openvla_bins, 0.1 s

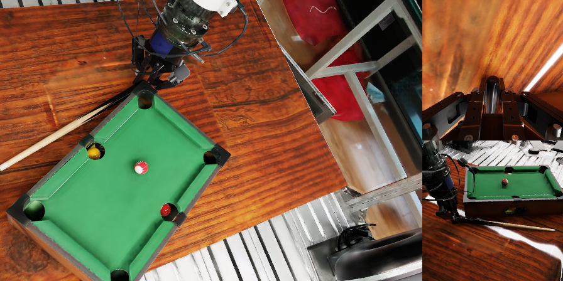R -150 -124 882, -52 51 69, 67 74 -4, 20. Camera 762, 39 -39 -83

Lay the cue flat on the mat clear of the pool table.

129 126 125 128 128 128 0
